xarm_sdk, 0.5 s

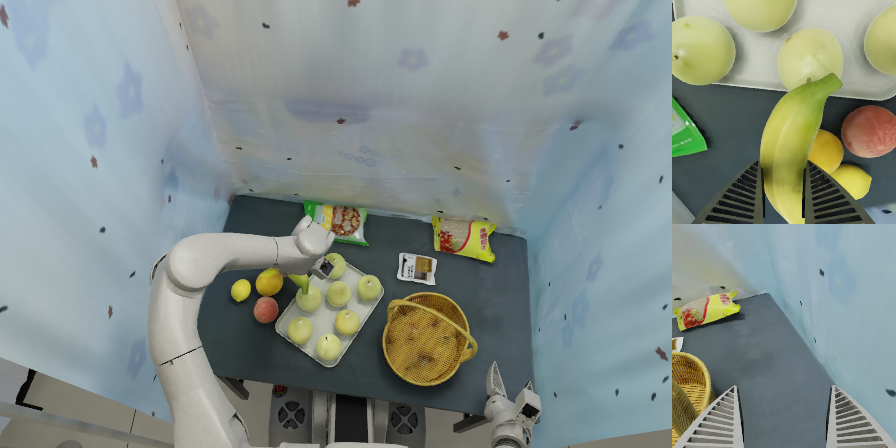R 253 -393 150, 74 -31 -60, -46 -88 -10, 85. L 540 203 130, 20 27 -94, -89 46 -6, 38. Camera -4 53 1374, 48 1 -87, 4 -100 1
right.set_servo_cartesian([252.8, -392.9, 149.8, -170.5, -52.5, -35.0])
right.set_gripper_position(601)
left.set_servo_cartesian([540.1, 202.7, 130.2, -176.5, 19.5, -116.2])
left.set_gripper_position(272)

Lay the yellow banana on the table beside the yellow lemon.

right.set_servo_cartesian([252.9, -392.9, 149.8, -170.5, -52.6, -35.0])
right.set_gripper_position(609)
left.set_servo_cartesian([616.8, 257.0, 61.6, -167.6, 20.3, -97.2])
left.set_gripper_position(229)
